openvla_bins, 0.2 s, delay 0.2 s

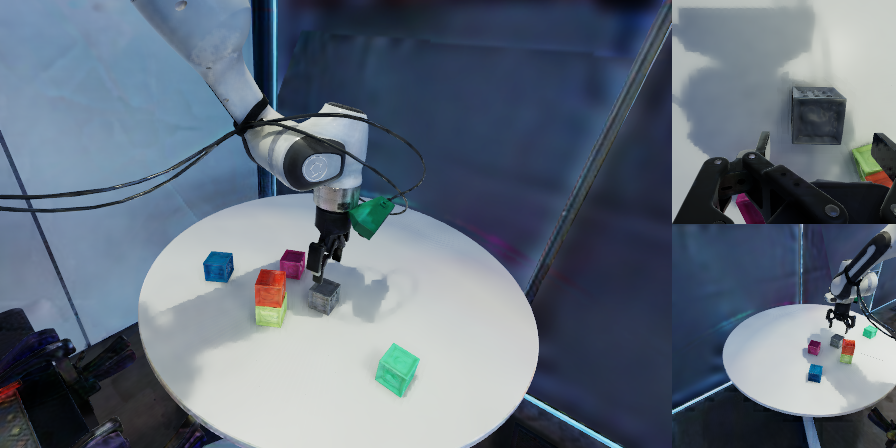R -19 104 677, -10 87 49, -44 40 -80, 88. Camera 509, 9 -88 -47

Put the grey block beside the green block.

128 128 127 128 128 128 255
